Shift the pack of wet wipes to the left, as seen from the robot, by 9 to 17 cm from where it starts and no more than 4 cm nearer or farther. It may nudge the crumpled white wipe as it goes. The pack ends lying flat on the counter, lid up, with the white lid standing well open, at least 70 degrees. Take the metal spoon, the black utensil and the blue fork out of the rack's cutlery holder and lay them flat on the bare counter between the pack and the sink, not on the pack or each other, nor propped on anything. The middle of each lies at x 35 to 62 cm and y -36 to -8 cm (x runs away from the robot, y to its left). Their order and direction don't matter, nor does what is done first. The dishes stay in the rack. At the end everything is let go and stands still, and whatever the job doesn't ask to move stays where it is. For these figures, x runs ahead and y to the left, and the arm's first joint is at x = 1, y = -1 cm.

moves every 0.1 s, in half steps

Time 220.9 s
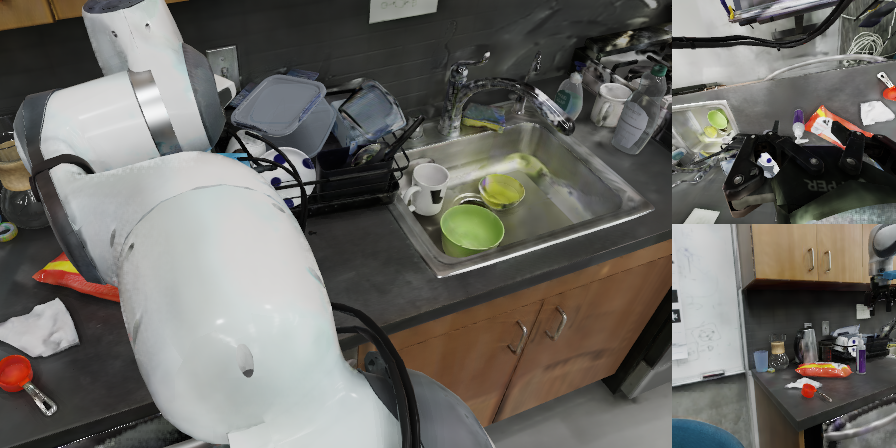C544 R458645397510599513403513478085e495579277

R477518507499508501462
R454536515498516504462
R432552523498524504465
R442544520498518504475
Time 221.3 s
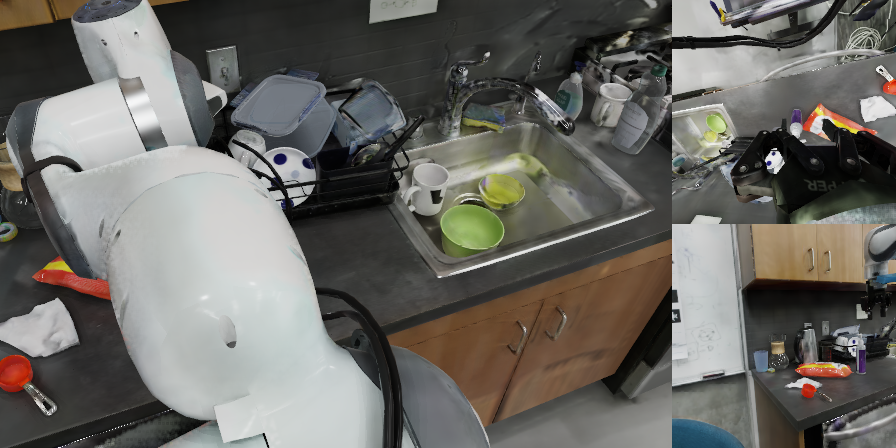C544 R453649399511599512402513484057e494578280

R439548522497520506485
R436546525498524507495
R426550529498528507500
R420554531498528507500
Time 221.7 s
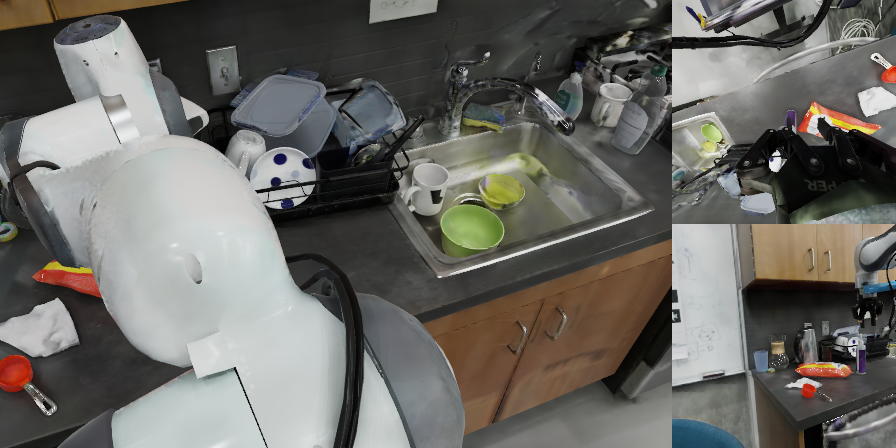C544 R446656401510599510401511493047e491576286

R416554535495530507500
R416554538495530507500
R440536532497522506500
R443538538497524506500
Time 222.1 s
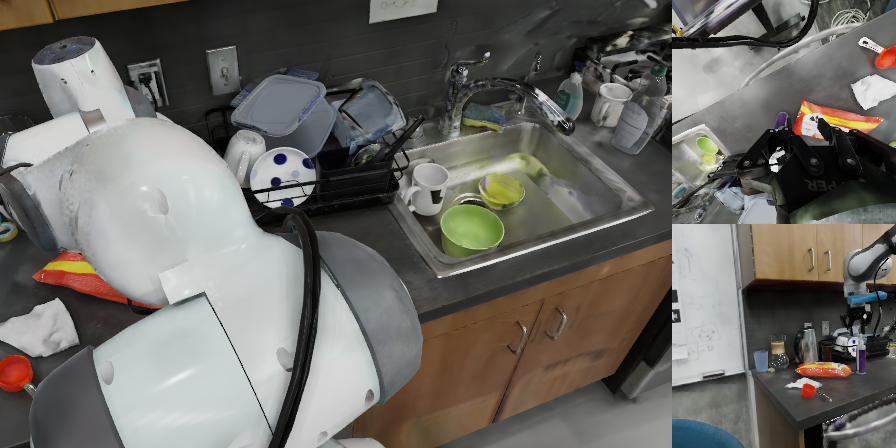C544 R435665404509599508401509505047e486574295

R444542542497526506500
R435550548497530506500
R438560556497532503500
R444564566496534501500
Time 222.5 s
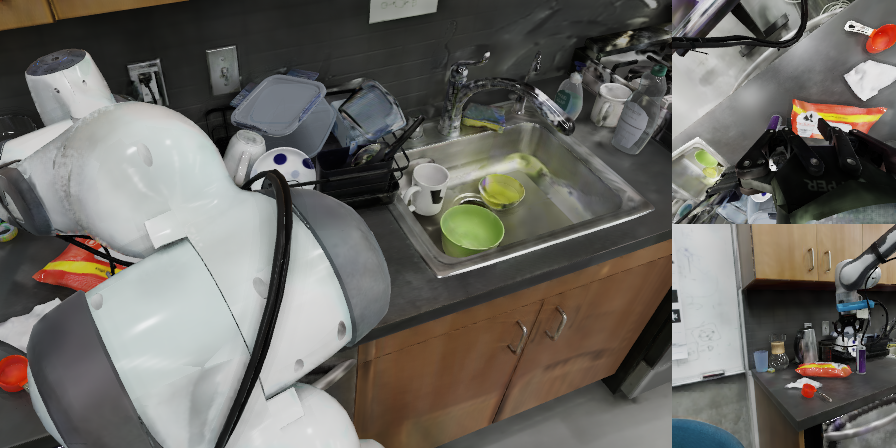C544 R427673409508600505402507520047e482574307

R451566574496534498500
R467564586496532496500
R478562592497532494500
R486560596498530491500
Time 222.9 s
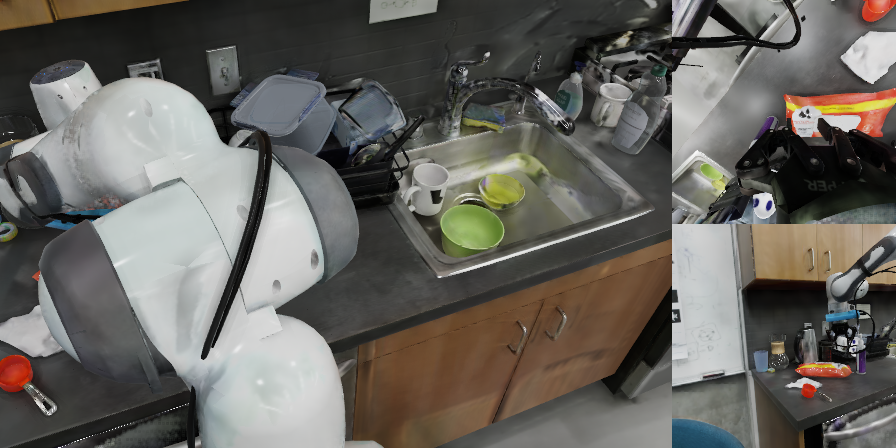C544 R423683418511599502407510535047e478577322

R499558598498528491500
R508554598498528489500
R514548593498526489500
R515534573496520490500
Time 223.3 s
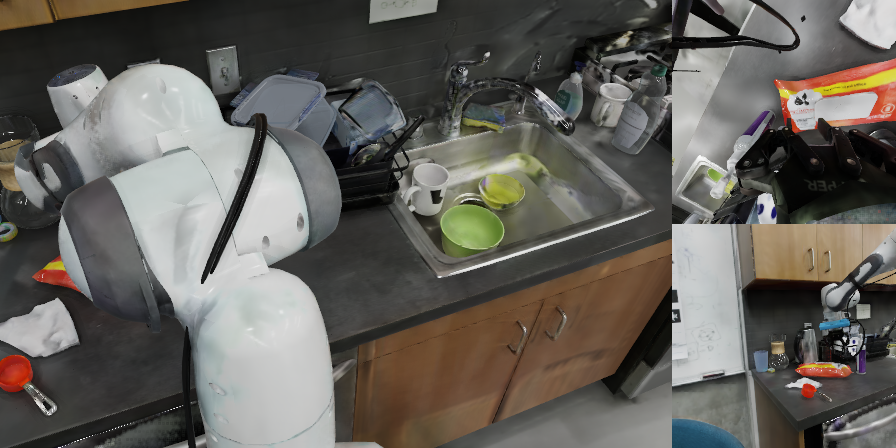C544 R424692430515599500412513546047e475581336

R514526560495516491500
R513520553496514490500
R513514547498514491500
R512514543498512491500
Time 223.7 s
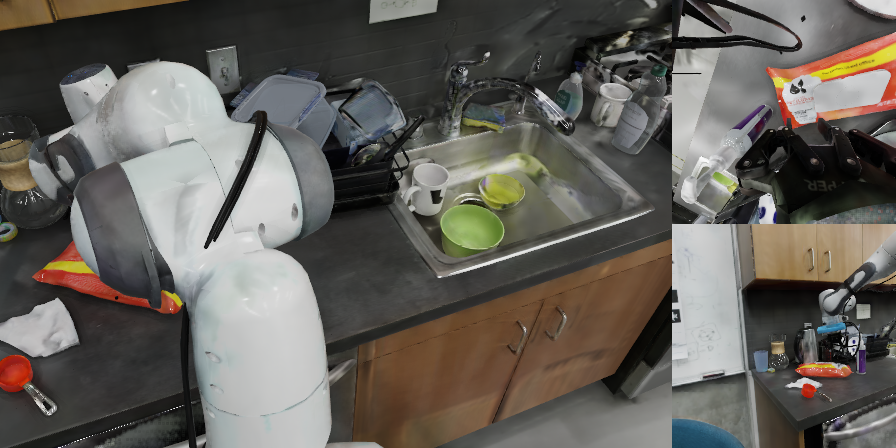C544 R426696437517598498416516551047e473586344

R511512536498510491500
R511508530498510491500
R508506527497508494500
R509506525497508494500
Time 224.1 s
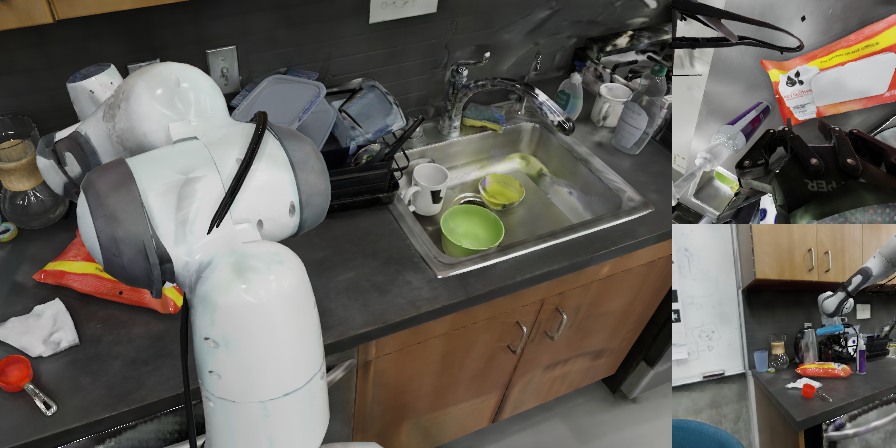C544 R427698441519598496418518554047e472588348

R509506525499508493500
R509506522499508493500
R508502517499506493500
R505498512497504494500
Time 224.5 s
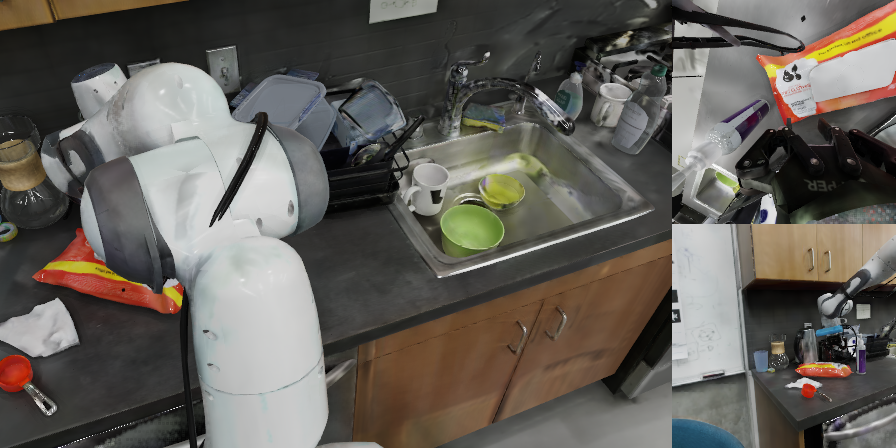C544 R428700443519598496419519556047e472590350

R502496509499502496500
R504494507
R504494504
R504494504
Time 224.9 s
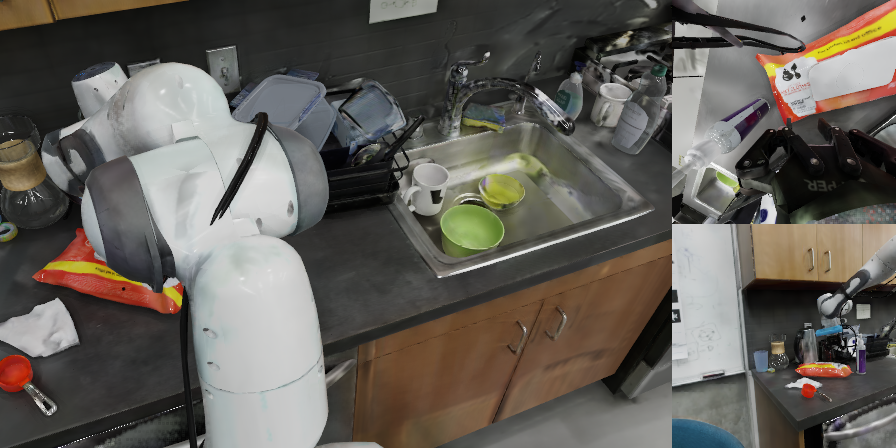C544 R428700443520598495420519556047e472590351

R504496504
R501498504
hold
hold
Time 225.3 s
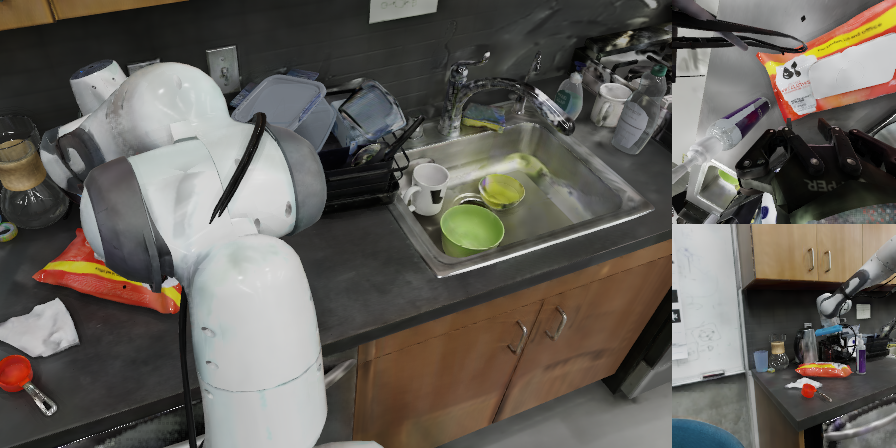C544 R428699444521598495420520557047e471590351

hold
hold
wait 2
R524516505499502496500
R547532514499502493500
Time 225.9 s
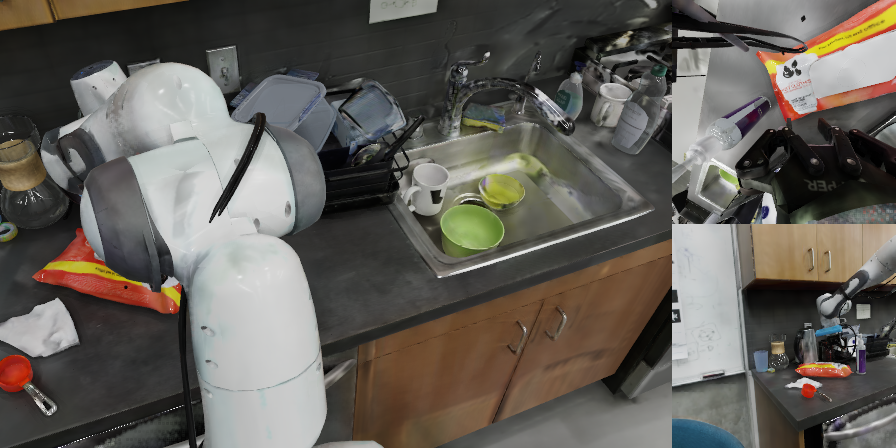C544 R429700445522597495421521557047e471591352

R549536515499502493500
R553548517497502494500
R554554518497502494500
R543560515
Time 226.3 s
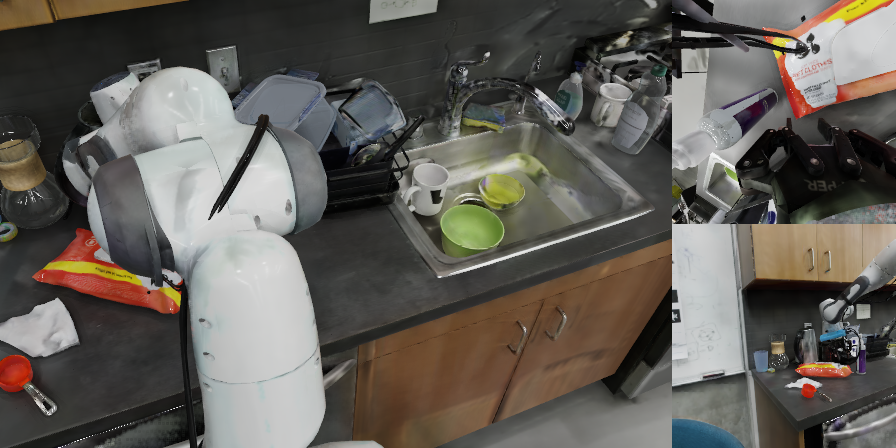C544 R437705446527596493423526558047e471593354

R529564511
R512560508
R503552503
R493538498
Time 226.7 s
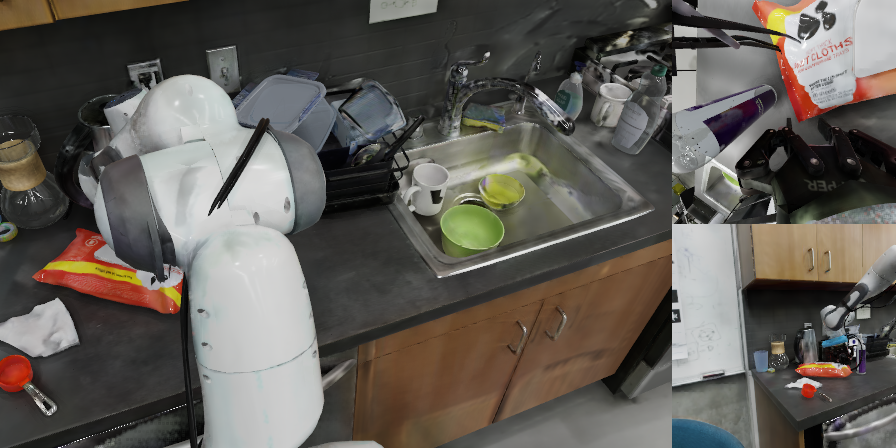C544 R441714447529595491423528558047e471596358

R488526495
R482516492
R479508489
R463506485
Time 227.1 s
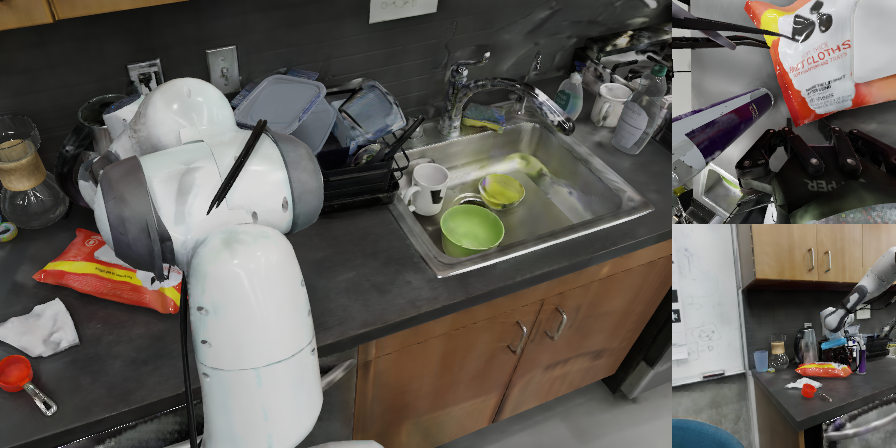C544 R439716447529595491423528558047e470597359

R449506482
R429506475
R412506471
R398506468
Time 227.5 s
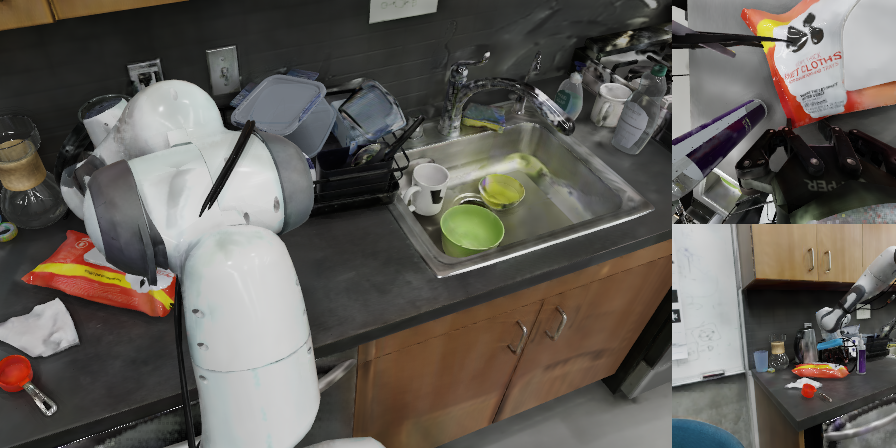C544 R432716444529595493423527558047e467597358

R391508466
R394508466
R398512468
R409514471
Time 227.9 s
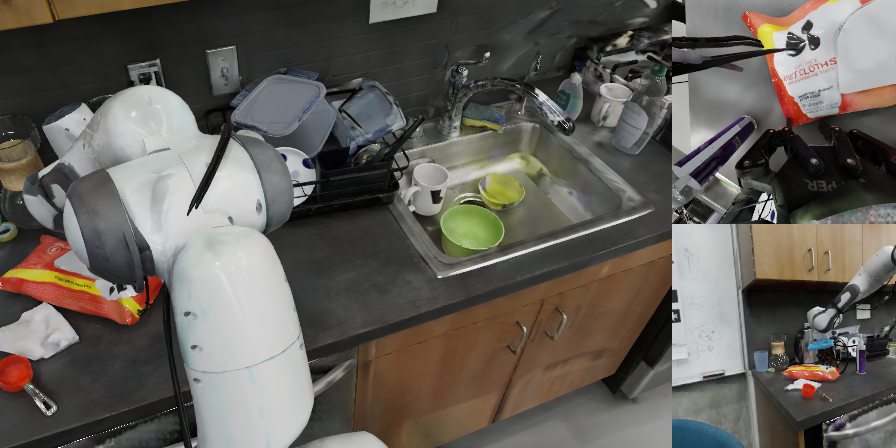C544 R418715440529595495423527558047e463598357

R418516474
R455498486497502506500
R487482498497502506500
R500434500500496508500
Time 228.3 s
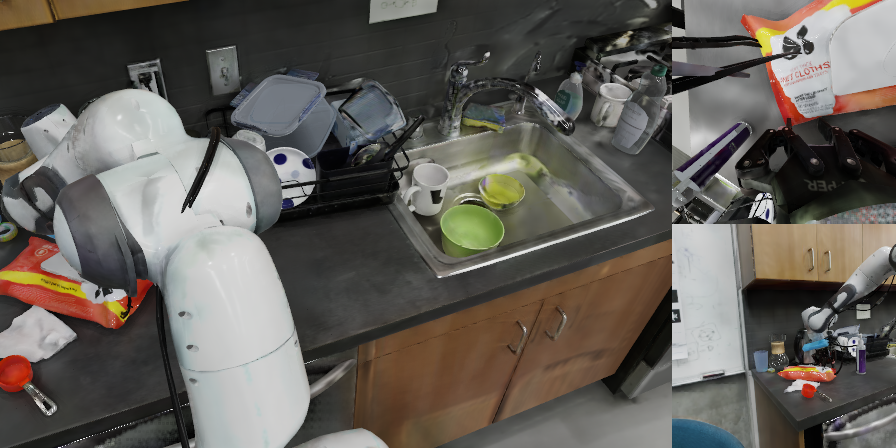C544 R413714439530595495423527558047e461599357

R504390499504492510500
R472372474508482515460
R439370447512474516460
R422408425512470516460
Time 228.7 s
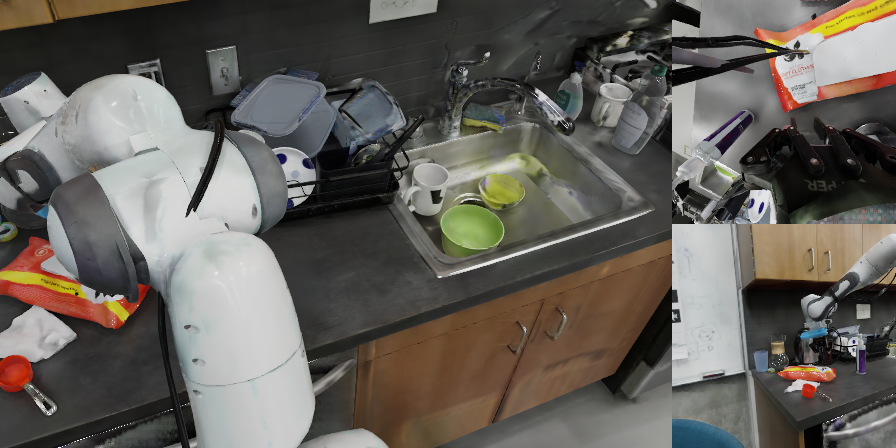C544 R407697440525597503418520554028e463593351

R419448416511470515467
R423478421509472513477
R448496442508478512487
R450502448509480510500
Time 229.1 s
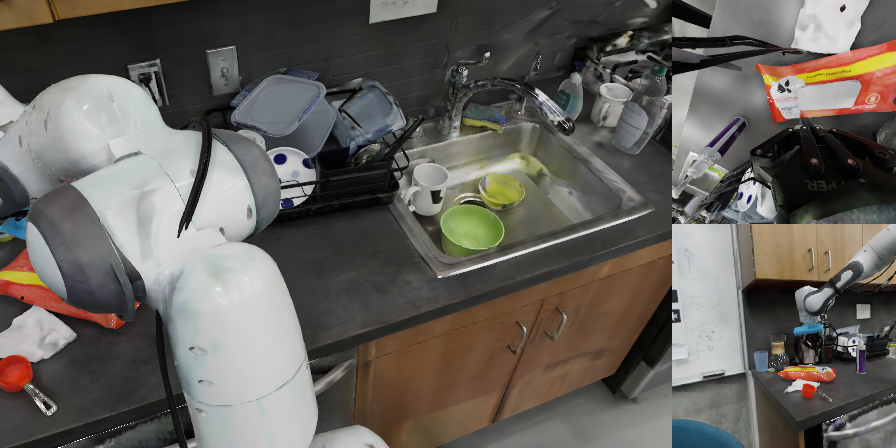C544 R395692431520597510412514546000e462589344

R446502452512480511500
R436500447514478512500
R446498449512482511500
R453498454511484509500
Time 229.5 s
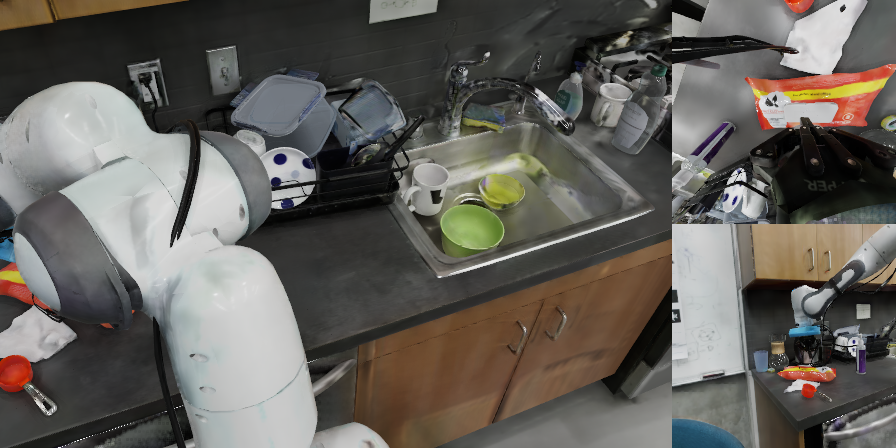C544 R385693425515598516408508538000e461588342

R463498458510488508500
R468500464510488508500
R472500469510490508500
R477500472508492506500
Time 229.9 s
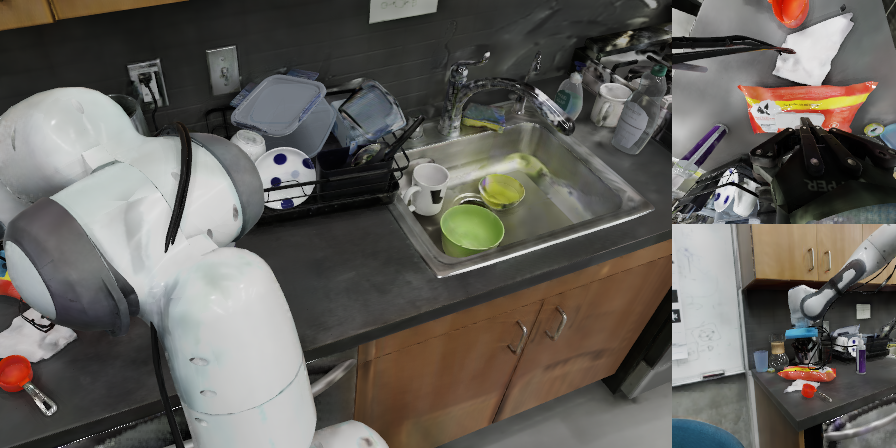C544 R378693421512597520406505533000e460587340

R483498475507492507500
R487498477505494506500
R488498478505494506500
R490498477505494506500
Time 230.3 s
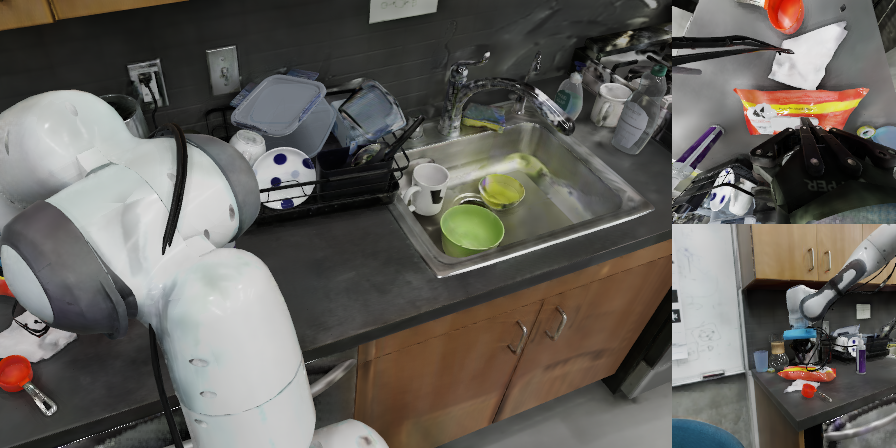C544 R375693419511597522405503531000e459587339

R487500477505494506500
R491500478505494506500
R497498481504496504500
R502498485503498506500
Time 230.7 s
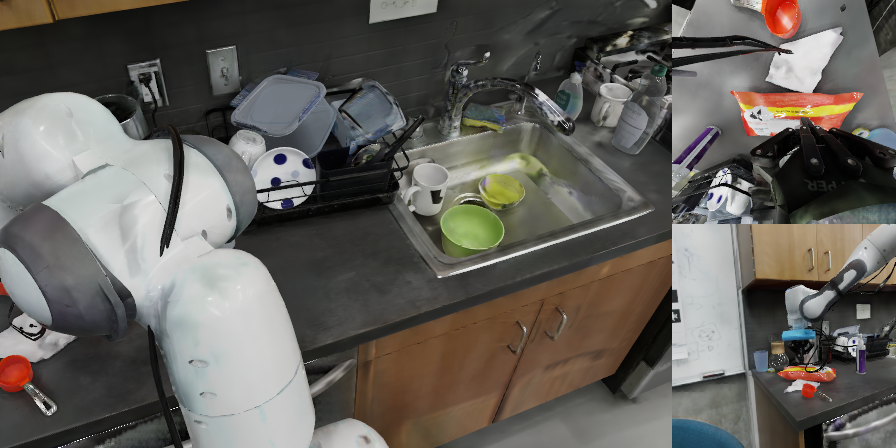C544 R373693418510597524404503529000e459587339

R505498488
R505498488
R505498488
R508498488
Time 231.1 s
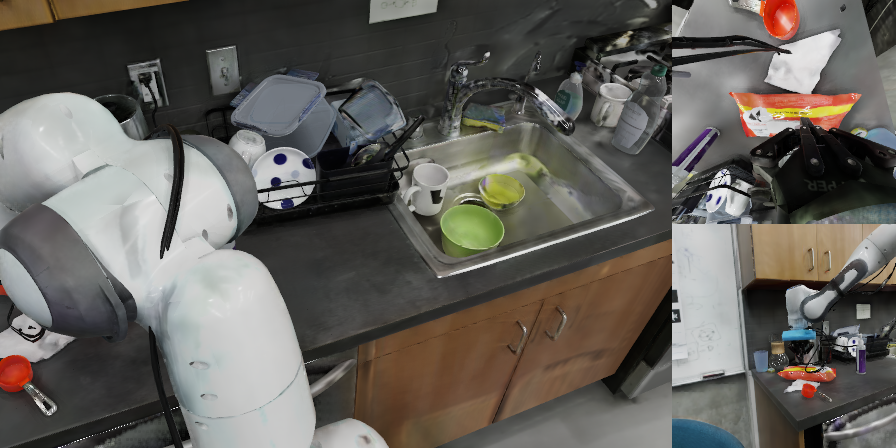C544 R372693417508597525404501529000e459587338

R509498492
R507498496
R504498499
hold
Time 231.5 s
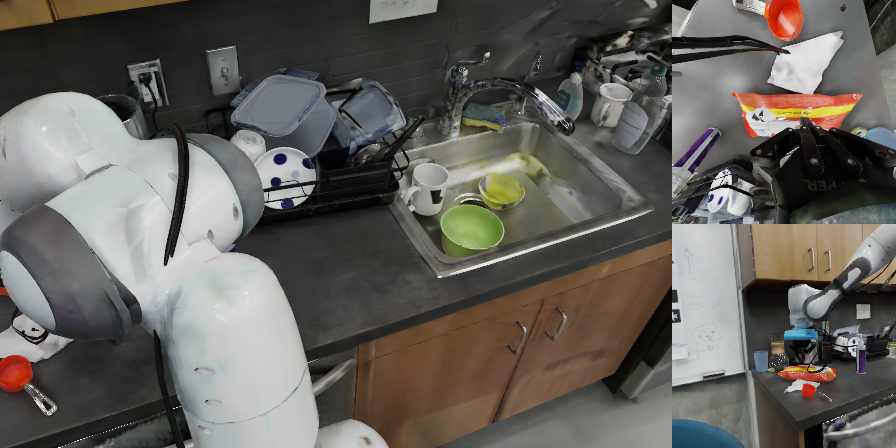C544 R374693416508596525404500529000e461586337

hold
R494502500
R494502500
R496502501
R496502501
R496502501
R496502501
R496502501
R510522505499502499500
R519538507499506499500
R526548508499508499500
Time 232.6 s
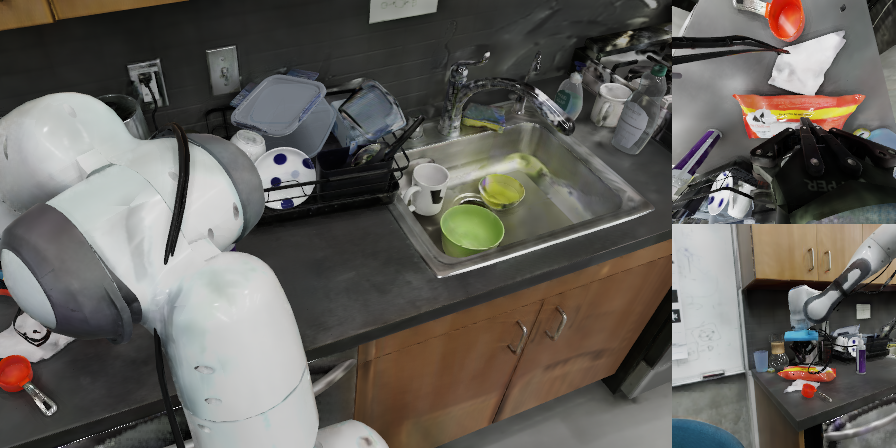C544 R375695416508597524405501530000e461586338

R525544510500506500500
R519540510
R514534509
R509530510
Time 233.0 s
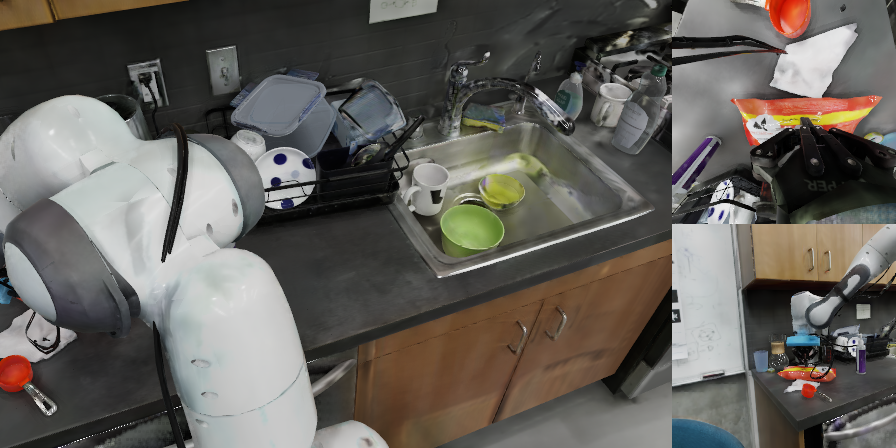C544 R377700416508597522405500532000e460587339

R508526509
R507518510
R508512515
R510508518
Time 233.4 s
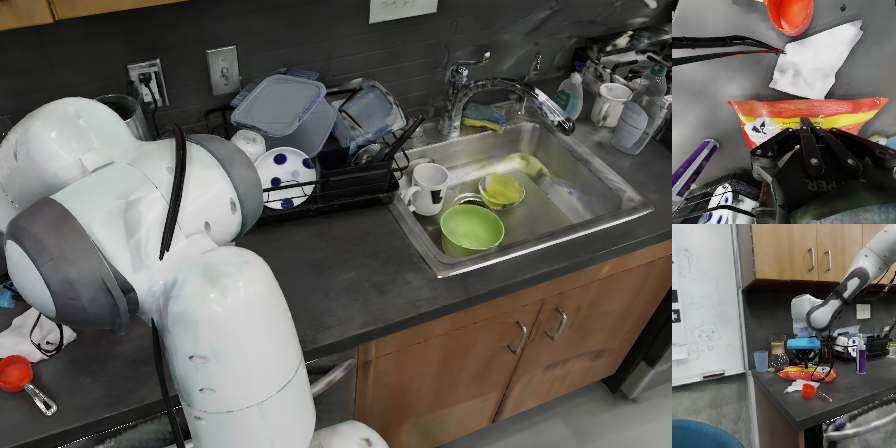C544 R377703417508597522405500532000e460588341

R512506522
R511504525
R509502522
R505502517
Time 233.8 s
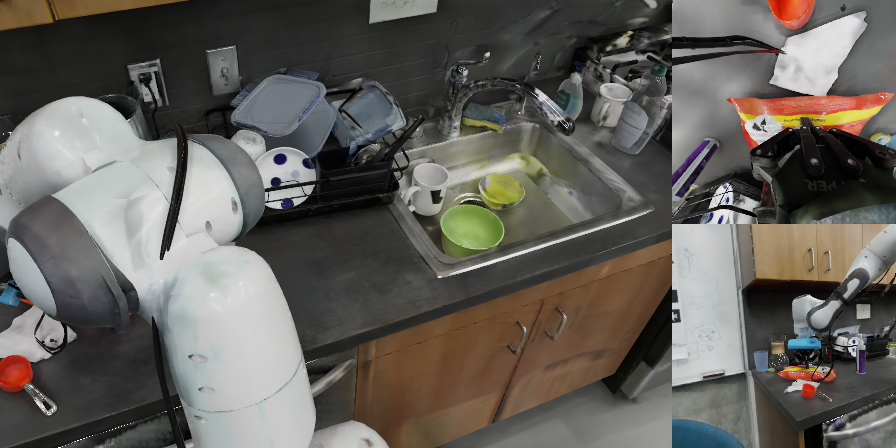C544 R378704418508597522406500533000e460588341

R502502514
R501502513
R501502513
R501502513
R501502510
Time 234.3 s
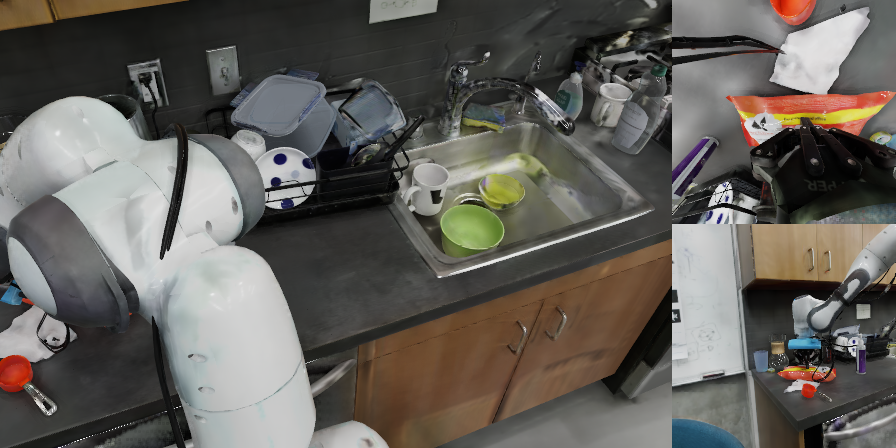C544 R379704419508597523405500532000e460588341

R500502508
R500500506
R498498504
R498498504
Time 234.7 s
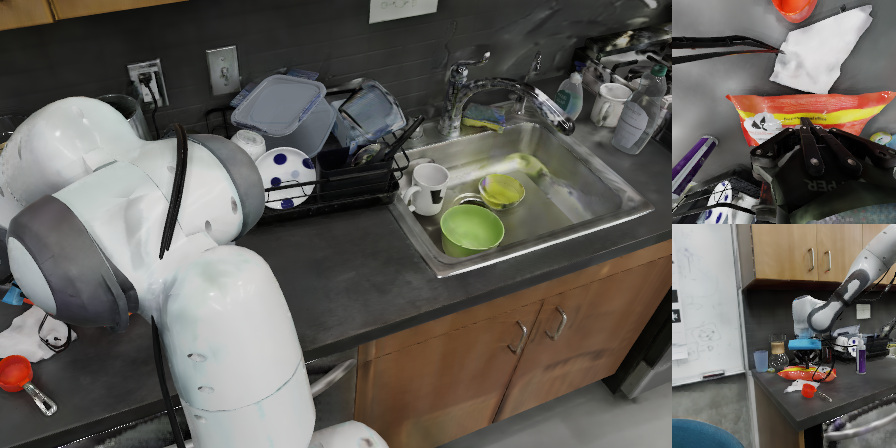C544 R379704420508597524405500532000e460588341

R498498504
R498498504
hold
hold
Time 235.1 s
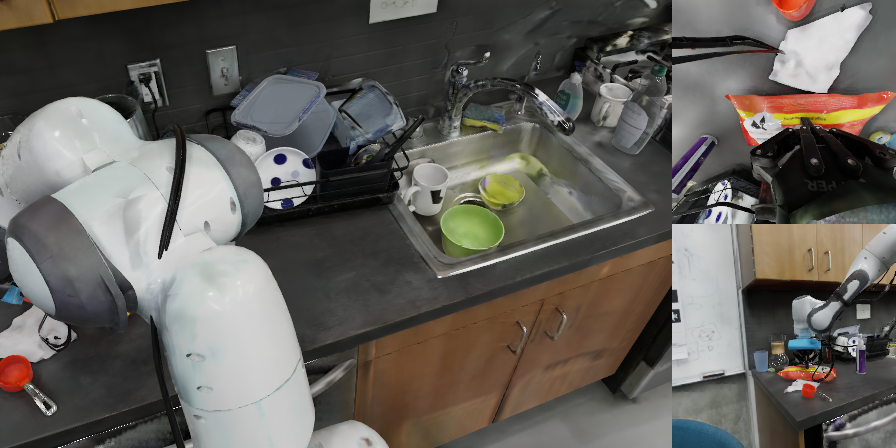C544 R379704420508597524405500532000e459588341

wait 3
R504496502
R506492503
R507488505
R507484507
R508478506
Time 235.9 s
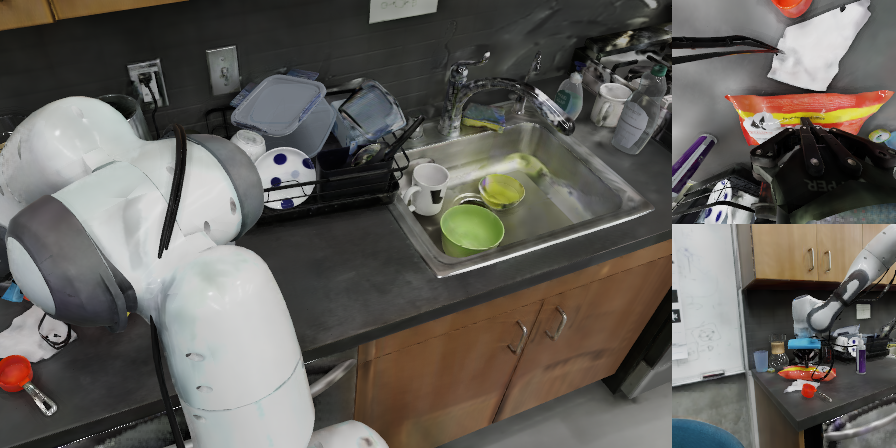C544 R378703421508597525405500532000e459588341

R508474503
R510458499
R512444495
R511416482
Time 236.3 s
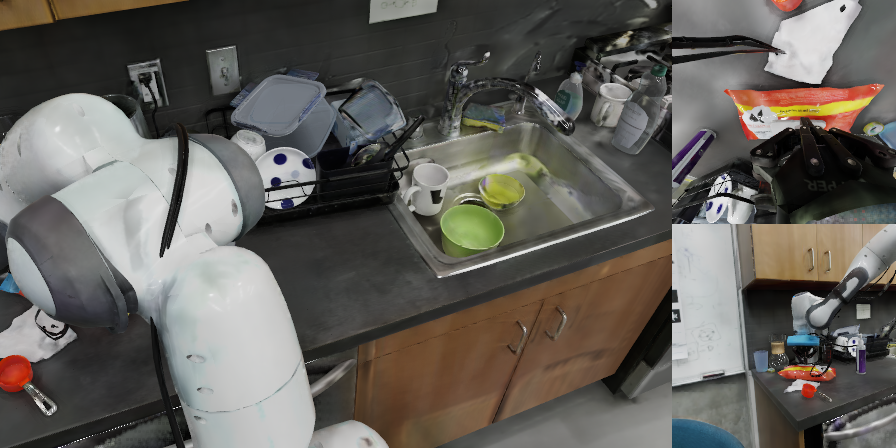C544 R378698424508596527405499532000e460588341

R510392469494500497500
R508414464493500498500
R508442464493498498500
R507476466493498498500
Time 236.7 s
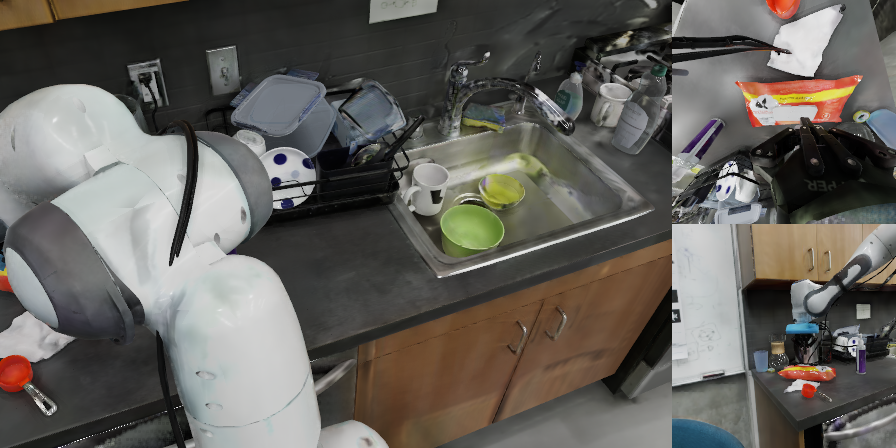C544 R378686423508596528406498533000e462585336

R510498469492498497500
R510506472492498497500
R510506472492498497500
R507504475493498498500
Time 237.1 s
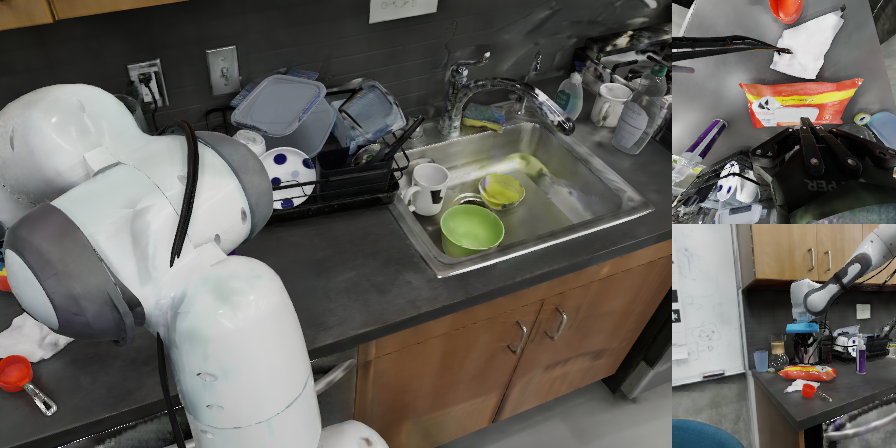C544 R378686422509596526406500533000e462584336

R505500482
R508498490
R507496496
R507496499
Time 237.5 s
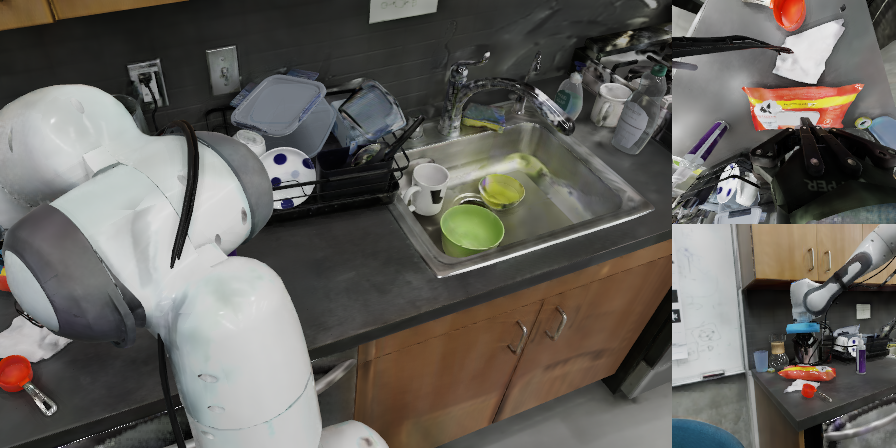C544 R378686420509597524405501532000e463584336

R506496500
hold
hold
hold
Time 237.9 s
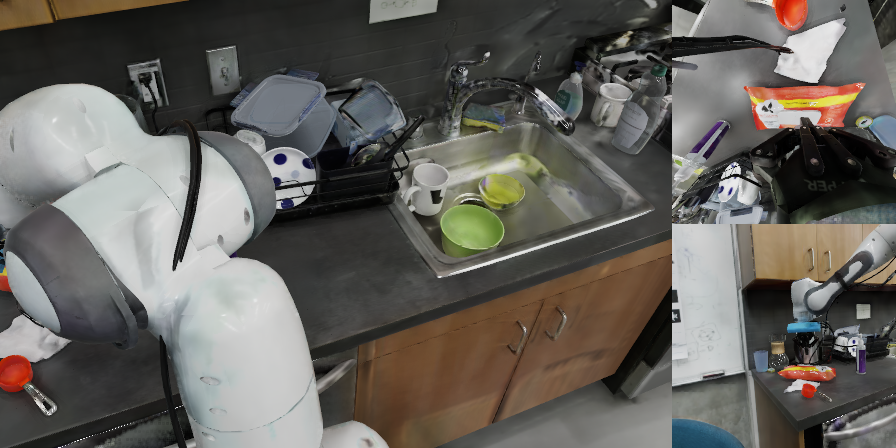C544 R379686420509597524405501532000e463584335

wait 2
R497532500
R494558500
R492576500
R488578505
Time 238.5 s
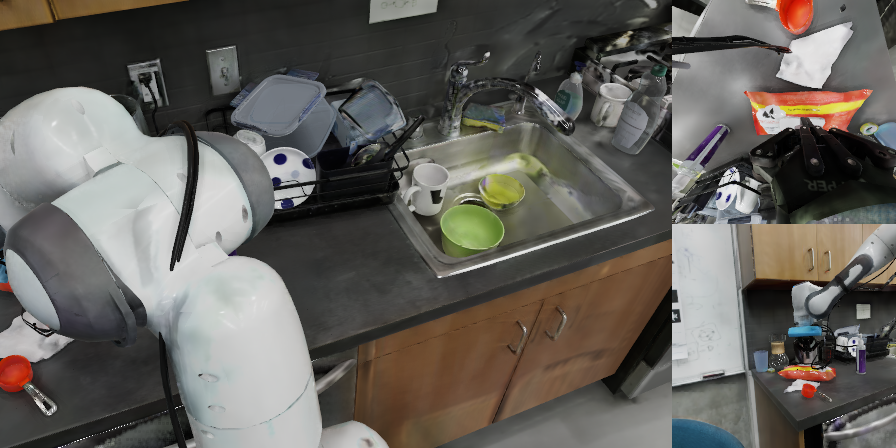C544 R380692417509597522405502531000e463585336

R487562512
R488552516506502503500
R490542519506502503500
R490538519507502502500
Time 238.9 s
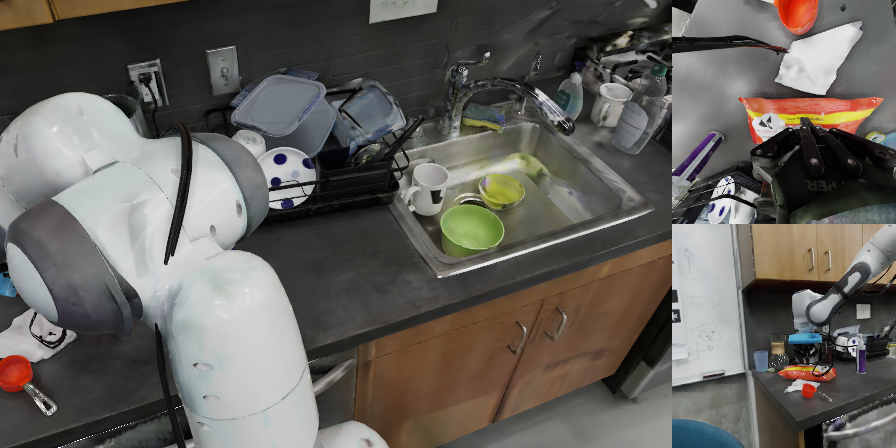C544 R379698417509597521405502530000e461586339

R493536519507504502500
R492528518507504502500
R492524521507504502500
R493522525507502502500
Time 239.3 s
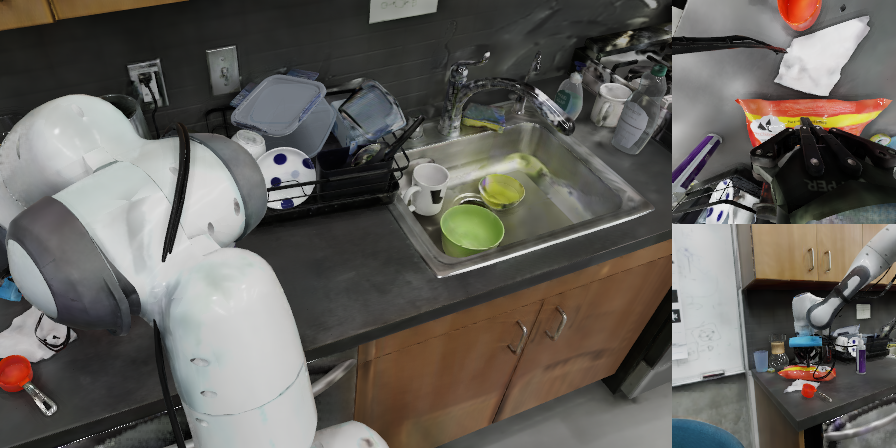C544 R380702418509597521405502531000e460587340

R492518524507502502500
R493516528507502502500
R493514531507502502500
R493512528507502502500
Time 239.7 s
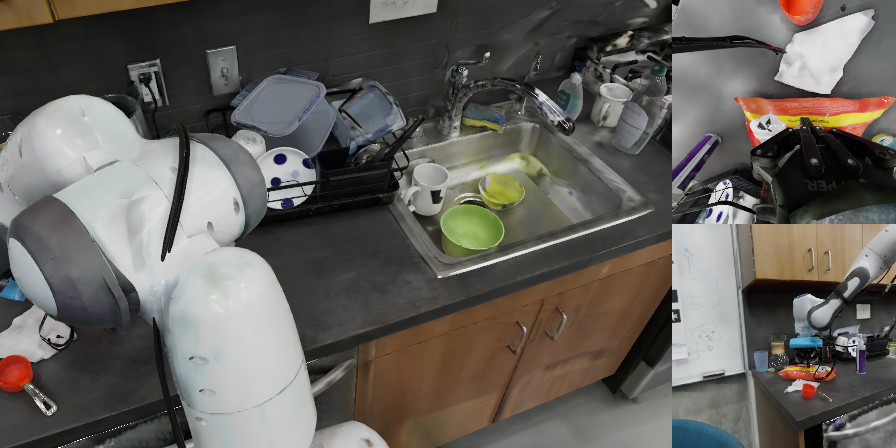C544 R380703419509597522405502531000e460588341

R490510525506502503500
R488510522506502503500
R486510521506502503500
R488510519506502503500
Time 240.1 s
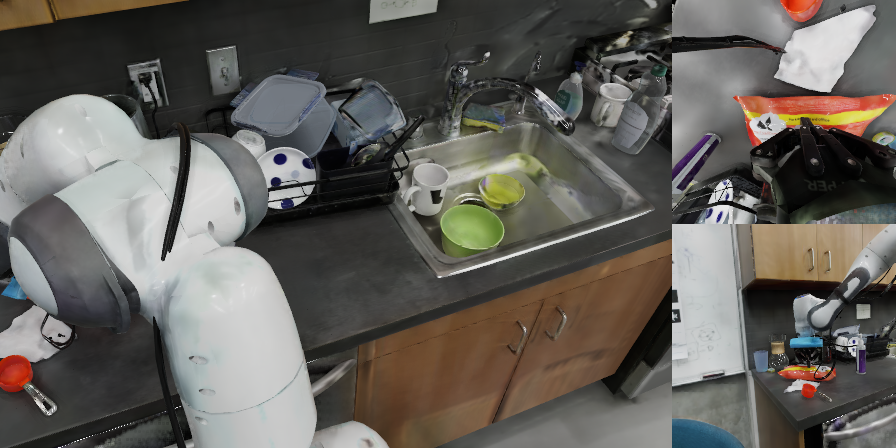C544 R381703420509597522405502531000e460588341

R488510519506502503500
R488510516
R489506512
R491502508
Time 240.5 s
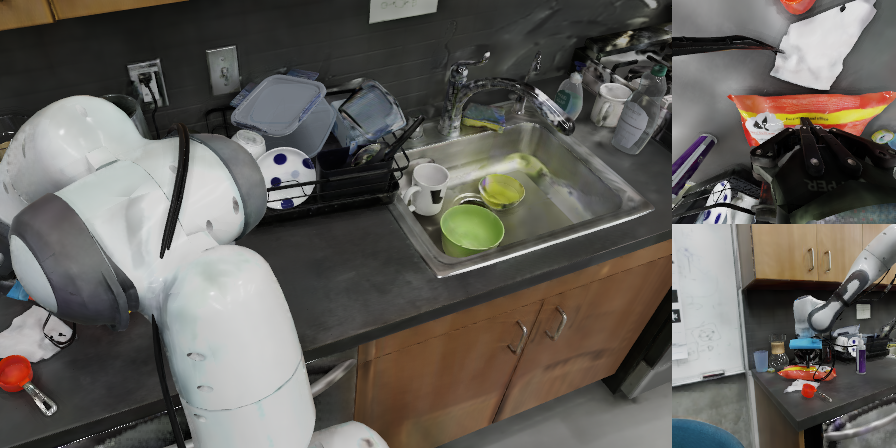C544 R380704422508597524405500532000e460588342

R493500504
R496500504
hold
hold
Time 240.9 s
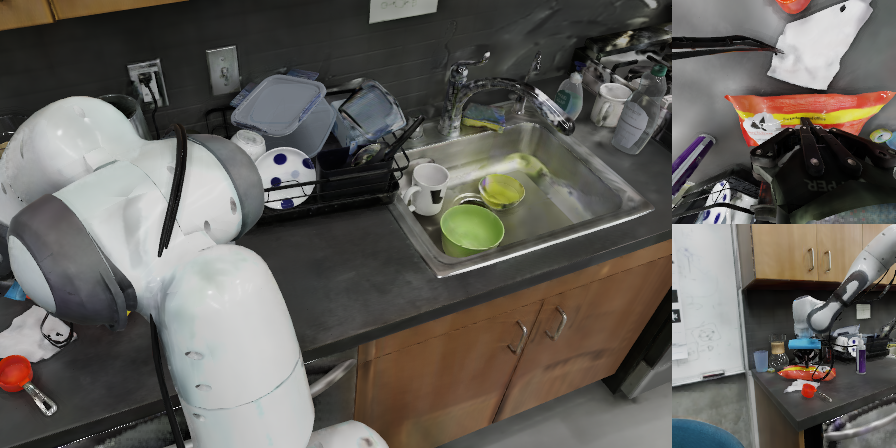C544 R379704422508597524405500532000e459589342

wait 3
R506498503
R508496506500500497500
R508492509
R509490510
R509486510
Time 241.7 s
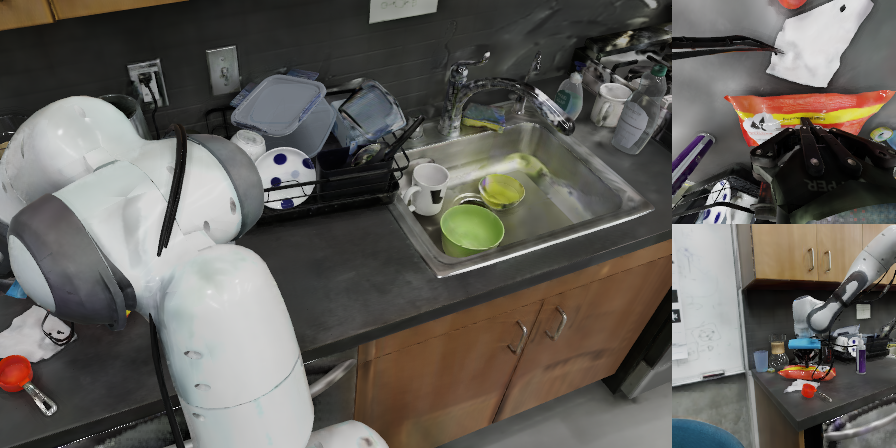C544 R379704423508597525405499533000e459589342

R509484510
R509478510
R511474509
R511468506
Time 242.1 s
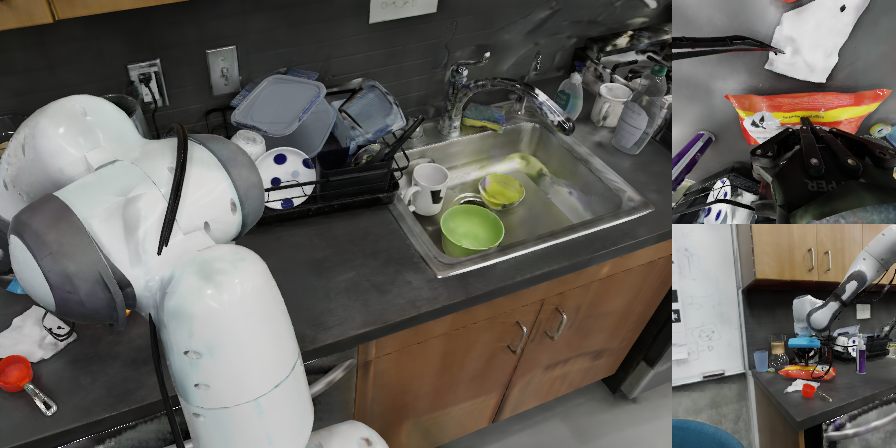C544 R379702425508596525406499533000e459589342

R510464502
R510448493497496497500
R511432485496496496500
R508412474494496497500
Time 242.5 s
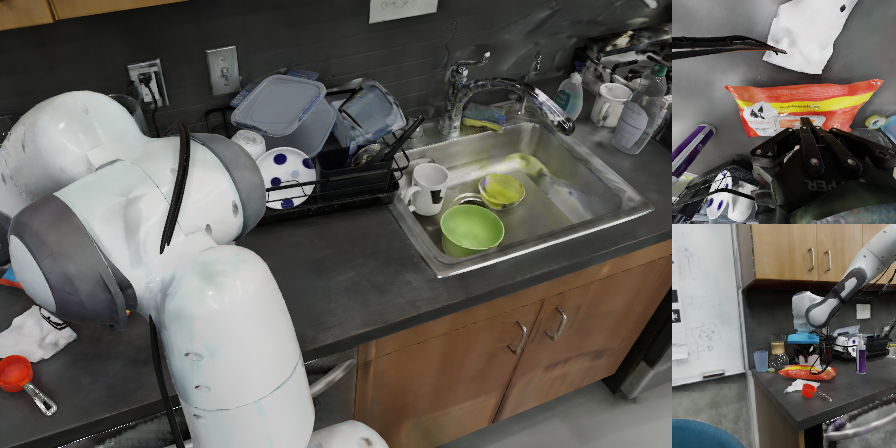C544 R379698428508596527406498533000e460589342

R506398462494496497500
R504420459493496498500
R506448462493496498500
R507476466492496497500
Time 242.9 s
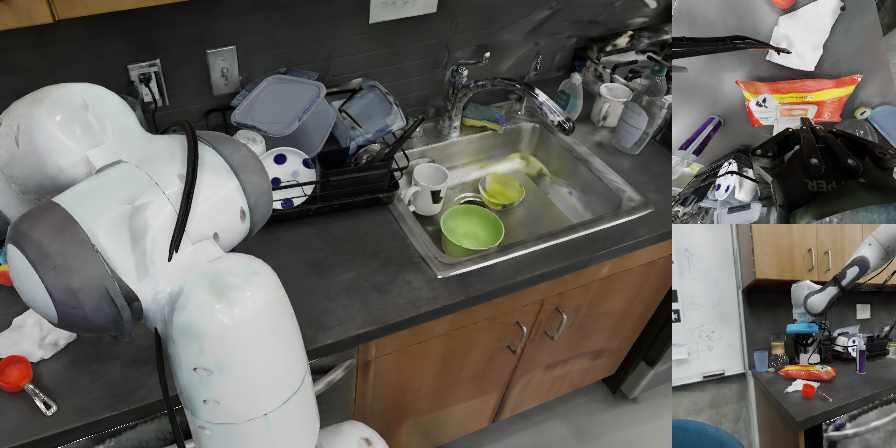C544 R378686427508596528406498534000e462585338

R509494471492496497500
R509498471492494497500
R507498472492494497500
R508496476493496498500
